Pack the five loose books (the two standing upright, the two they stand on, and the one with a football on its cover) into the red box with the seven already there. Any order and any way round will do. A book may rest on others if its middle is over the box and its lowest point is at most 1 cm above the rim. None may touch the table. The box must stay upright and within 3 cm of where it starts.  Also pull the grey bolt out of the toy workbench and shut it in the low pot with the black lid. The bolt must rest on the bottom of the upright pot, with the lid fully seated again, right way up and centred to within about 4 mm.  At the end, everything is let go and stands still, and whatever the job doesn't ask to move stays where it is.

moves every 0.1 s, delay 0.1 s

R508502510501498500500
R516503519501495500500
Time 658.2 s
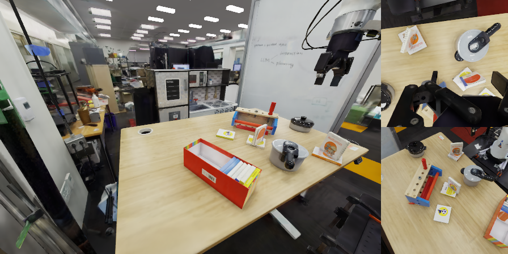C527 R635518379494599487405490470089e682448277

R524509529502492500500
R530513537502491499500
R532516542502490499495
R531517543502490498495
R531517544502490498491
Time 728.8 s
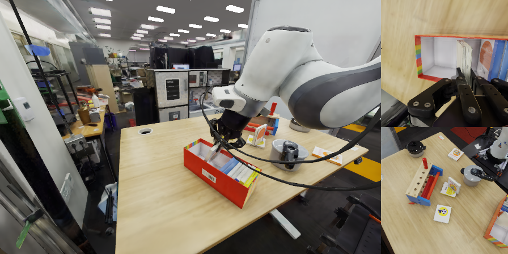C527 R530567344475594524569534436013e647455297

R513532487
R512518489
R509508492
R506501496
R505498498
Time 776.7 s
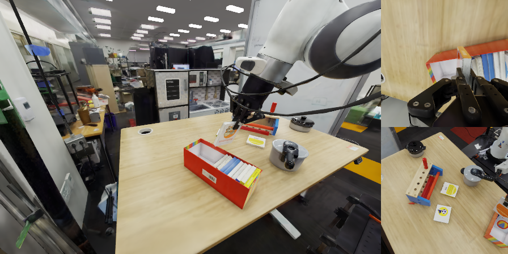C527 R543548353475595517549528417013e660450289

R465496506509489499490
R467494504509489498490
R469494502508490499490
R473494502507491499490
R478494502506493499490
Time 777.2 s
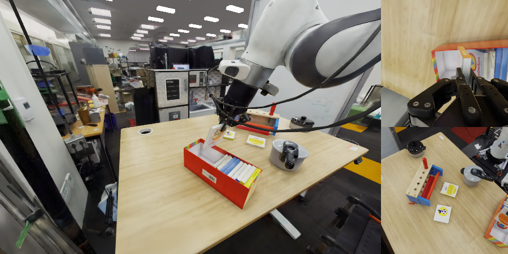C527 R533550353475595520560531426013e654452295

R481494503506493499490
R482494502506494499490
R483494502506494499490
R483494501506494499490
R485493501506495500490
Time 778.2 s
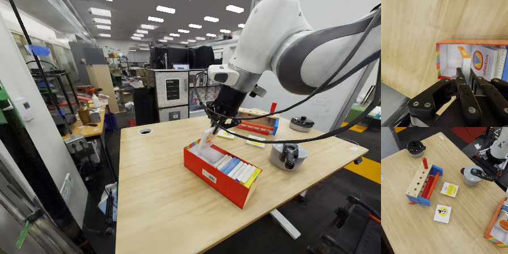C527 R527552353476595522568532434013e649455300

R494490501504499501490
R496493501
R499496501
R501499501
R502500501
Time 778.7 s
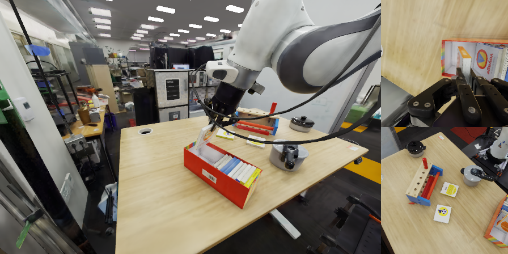C527 R525550353475594525569535436013e649455299

hold
hold
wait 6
R501508499
R501516499
R501526499
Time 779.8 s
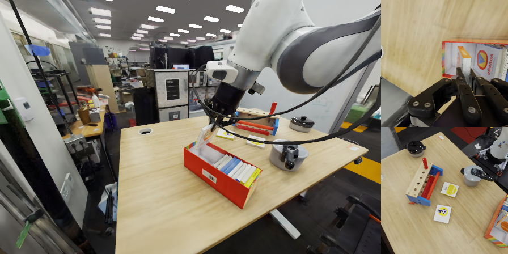C527 R526551353476594525568535436013e648455300

R499533499
R497542500
R496548500
R497551499
R497553497
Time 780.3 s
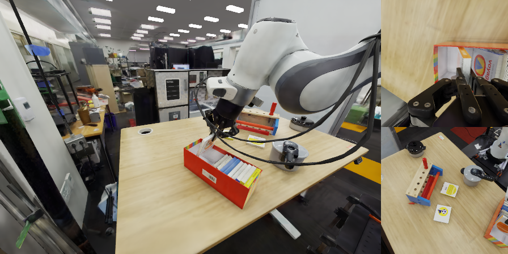C527 R527562353476594526568535436013e646457302

R501545493
R505538489
R504523490
R502512494
R499505497
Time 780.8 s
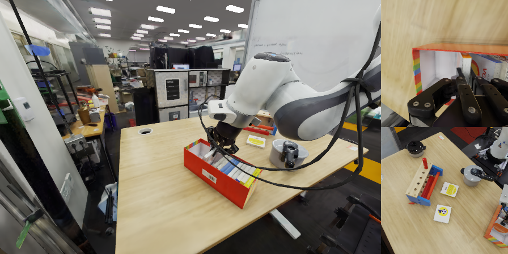C527 R529577350476594525568535436013e642459305

R498502499
R499502500499500502514
R499502500499500502514
R499502500499500501514
R500502499499500500512
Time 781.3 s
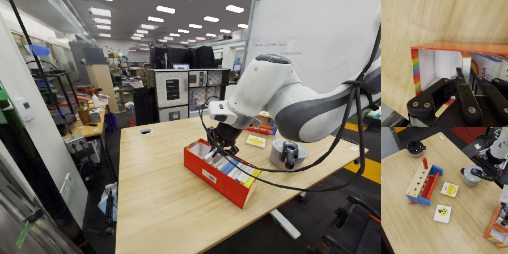C527 R528577350475594525568535436020e642459305

R500502499
R500502499
R500502499
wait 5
R503491496
R507481492
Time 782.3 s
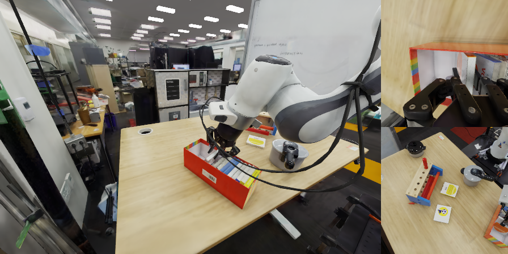C527 R529577350475594525568535435027e642459305

R511467490
R515456489
R517455492
R517459494502499498500
R515473496502499497500
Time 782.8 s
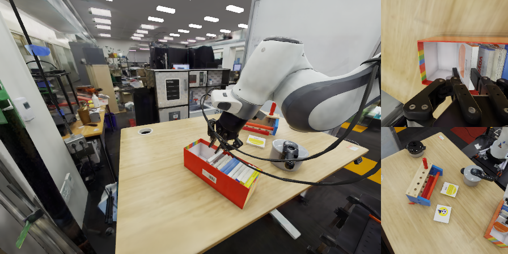C527 R529565347473593523566536434027e647456301

R514486498502499497500
R512495498501499497500
R511499499501499497500
R509498499
R508497499
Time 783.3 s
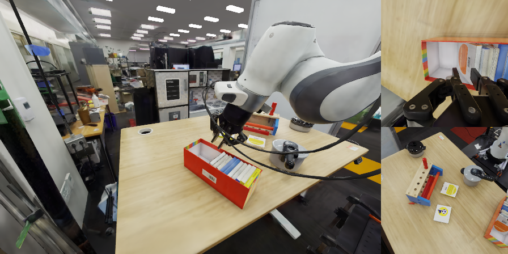C527 R530563347473593524567536435027e650454298

R507496499
R506496500
R504497500
R502499500
hold
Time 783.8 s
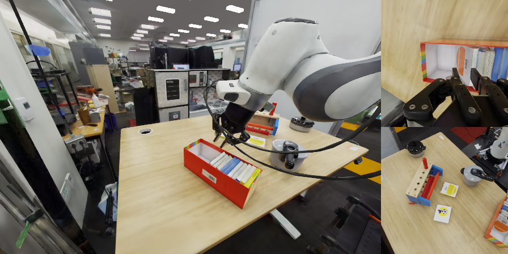C527 R532561347475594525568535436027e651454297

hold
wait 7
R503498506498507501500
R508497512497514502500
R513497518497521503500
R516498522497525503500
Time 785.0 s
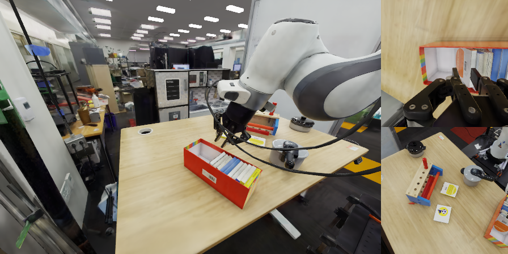C527 R534562349476594525561534429027e651453297

R518499523497528503500
R519500524497528503500
R520501524498529503500
R520501525498529503500
R520502525498528502494
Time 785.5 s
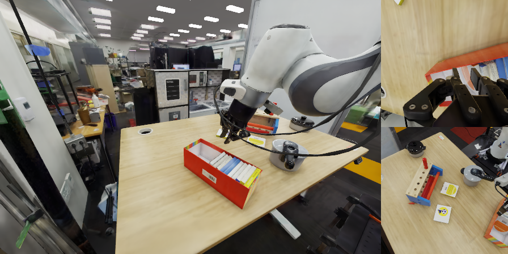C527 R540563356481595526536531412027e652453298

R520503525499528502494
R519503526499528502494
R518504526499528502500
R518504527499528502500
R517505528499528502500
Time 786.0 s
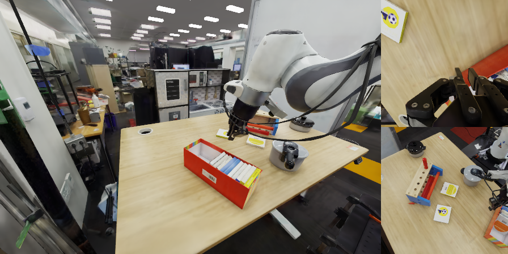C527 R548565365487596526499526404019e652454299

R516506528499528502500
R515507528498528502500
R514508528498528502494
R513509529498529502494
R512509528497529502495
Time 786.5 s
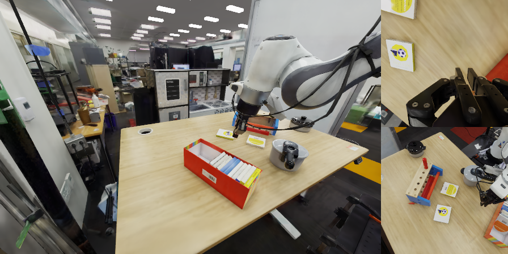C527 R556567372493596526469523408015e652454301

R512509528497529503500
R512509527497529503500
R512510527497529503500
R512510526497529502500
R512510526496528502500
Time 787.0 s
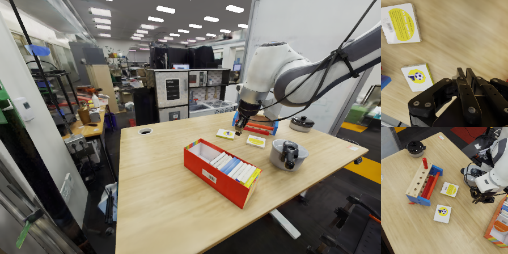C527 R563571382498597523436516425011e651456305

R512510527496528502494
R512510527496529502494
R512511527497529502494
R512511527497529502500
R512512527497529502500
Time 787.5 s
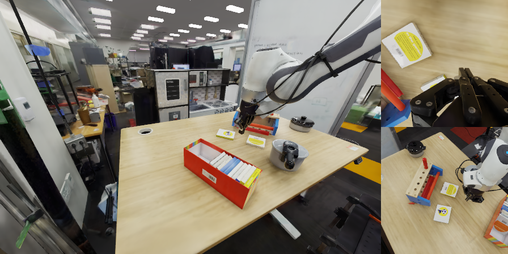C527 R569574389501598518415511448004e650457309

R513511527496529502500
R513511527496529502500
R513511528497529502500
R513512528497529502490
R513513527497529502496
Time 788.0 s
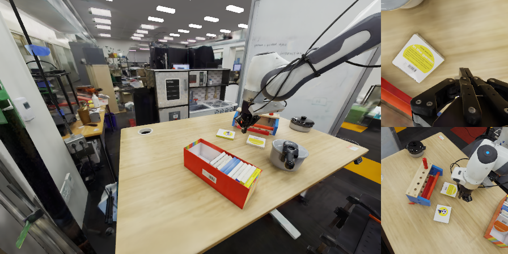C527 R576577398502599511402504483004e649460314

R513513527496529502496
R513513527496529501500
R513513527496529501500
R512513527496528501500
R508511521497521500500
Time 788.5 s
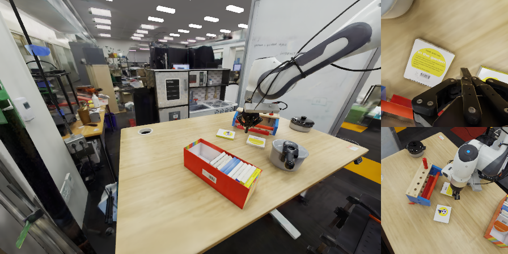C527 R582582406501600505401500517000e648463319

R506510519498518500500
R505509517498517500500
R505509516498517500500
R506508515498515499500
R505508514498513499500
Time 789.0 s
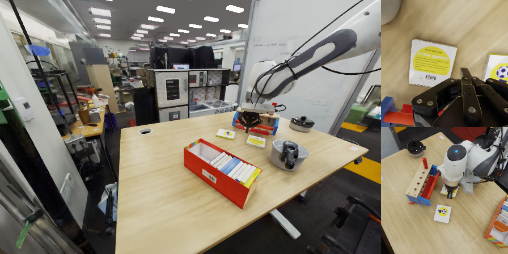C527 R585584410500600502406499535000e647465322

R504509513499512499500
R503509512499512499500
R503509512499512499500
R502508511499510499500
R501506510499507499500
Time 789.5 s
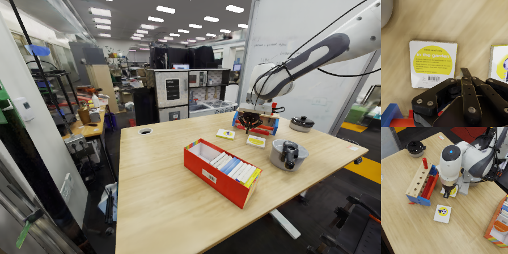C527 R586587412499600500411499545000e647466324

R500504509500505499500
R500502508500504498500
R500502507500504498500
R500502507500503498500
R500502506
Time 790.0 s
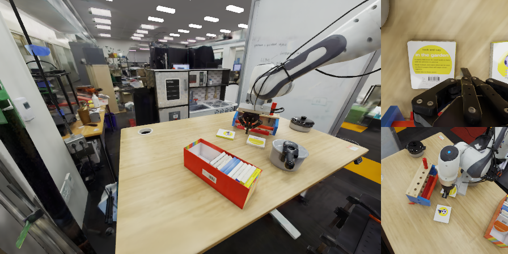C527 R586587413499600500413499549000e646467325

R500502504
R499501502
hold
hold
hold
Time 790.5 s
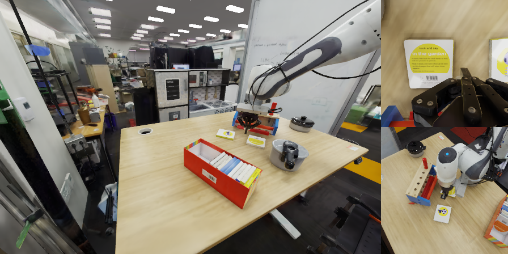C527 R585588414500600499413500550000e645469326

R502499500
R503499500
R503499500
R502499500
hold
hold
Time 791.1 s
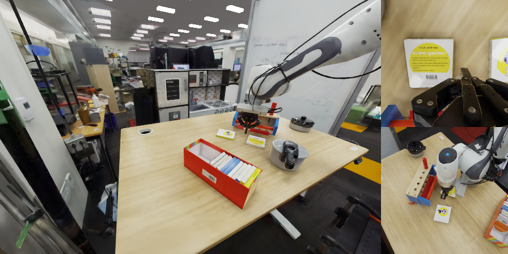C527 R586588414500600500413500550000e645469326

hold
R492502499
R484505499
R481513499
R481521500
R487527501
R492530503
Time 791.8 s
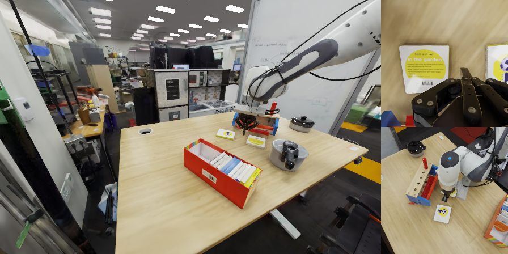C527 R582590413501600499413501549000e643470326

R496523505
R498515505
R497507505502501502500
R497503506502501502500
R502501503502500502500
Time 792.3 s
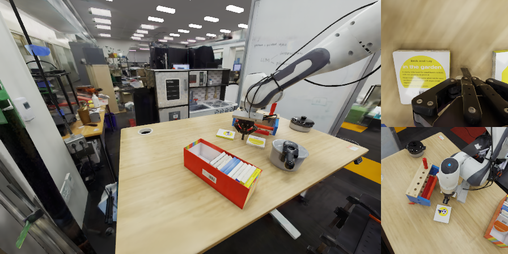C527 R582596412502600498413503550000e641473328

R506501500502500502500
R511501497502500502500
R515500493502499502500
R519499488502497502500
R522497484502494502500
R525496482502492503500
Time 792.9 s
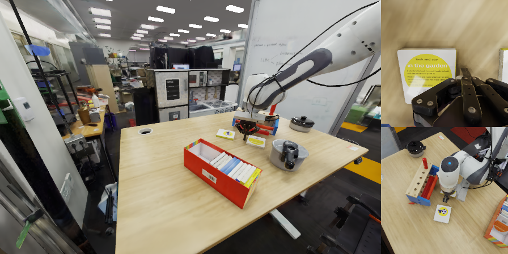C527 R586597411502600498413503549000e643471327

R527496480502491503500
R528497480501491503500
R528497479501490502500
R528498480501490502500
R528498480502490502500
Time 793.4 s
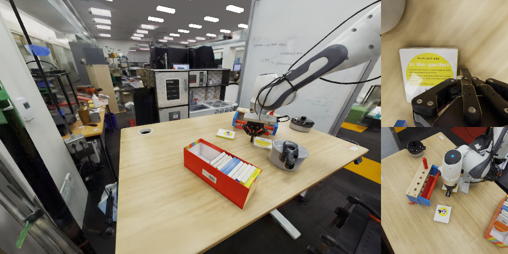C527 R595597406502600498409503541000e647466323

R528498481502490503500
R528498481502490503500
R522498485502492502500
R520498486502493502500
R517498487502493502500
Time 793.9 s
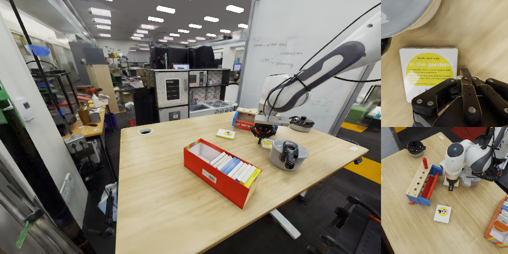C527 R602597402502600499406503534000e651463320

R517499488501493503500
R515499490501494502500
R514499492502495503500
R512499492502495503500
R512499492502495503500
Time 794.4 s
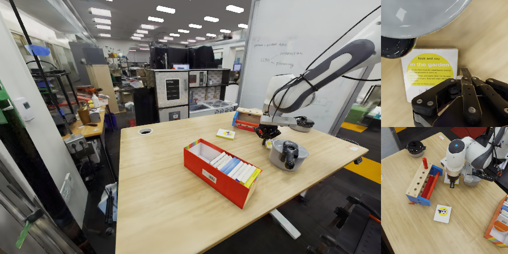C527 R607596400502600498404503529000e653461318

R512499491502495502500
R512499492502496502500
R509499493502496502500
R507499495502497502500
R506499496502497502500
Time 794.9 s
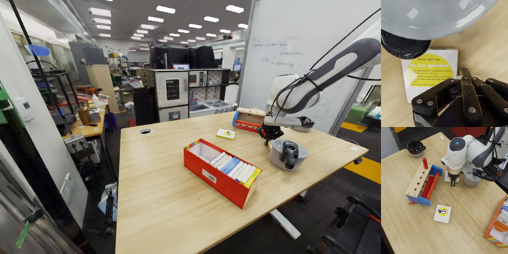C527 R609596398502600498404502526000e654460317

R505500497502497502500
R505500497502498502500
R505500497502498502500
R504499497
R502499497
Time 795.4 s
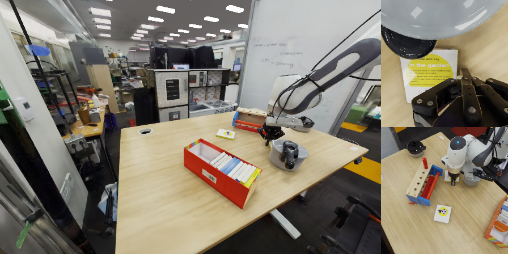C527 R610597398501600500403501525000e655459317

R500499498
R499499499
hold
R498500500
R498500501
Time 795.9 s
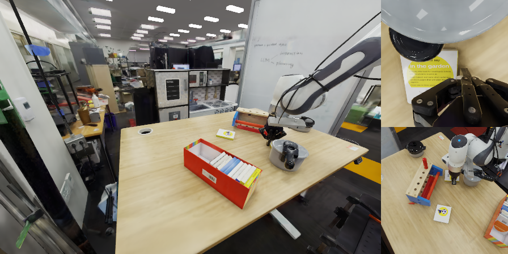C527 R611596397500600500403500524000e657458316

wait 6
R507501498500498500500
R515501496500496500500
R523501493500494500500
R529500489500492500500
R532499487499492500500
R532499486500492500500
R532498487500492501500
